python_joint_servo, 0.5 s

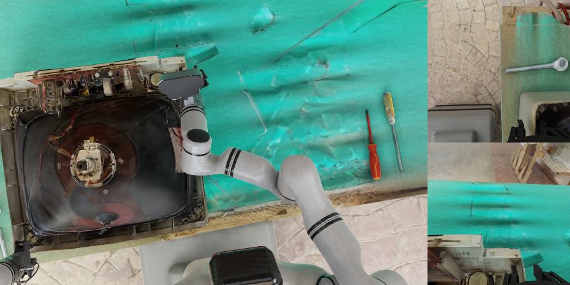R joints 87 121 -132 -40 -152 -66 254, 529 14 126, 65 -7 -75, 0 -100 9, 31. L joints 18 -84 63 105 120 105 -254, 141 463 112, 9 -3 -100, 100 0 9, 28. Camera 253 97 1449, 7 -9 -99, -15 -99 8
right.servo_j([1.524, 2.116, -2.304, -0.691, -2.661, -1.149, 4.427])
right.gripper.move(0.031)
left.servo_j([0.308, -1.459, 1.097, 1.830, 2.095, 1.828, -4.431])
left.gripper.move(0.028)

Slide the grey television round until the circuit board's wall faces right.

right.servo_j([1.492, 2.105, -2.354, -0.698, -2.643, -1.111, 4.447])
right.gripper.move(0.017)
left.servo_j([0.287, -1.486, 1.138, 1.802, 2.147, 1.792, -4.433])
left.gripper.move(0.017)
